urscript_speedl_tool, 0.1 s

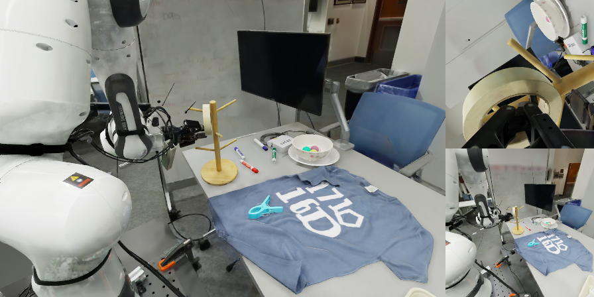R -94 370 817, 88 15 45, -36 83 43, 44. Camera 619, -4 48 88, 100 7 0

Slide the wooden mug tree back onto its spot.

speedl(in_tool([-0.041, 0.023, 0.023, 0.13, -0.30, -0.04]), a=5)
rq_move(127)
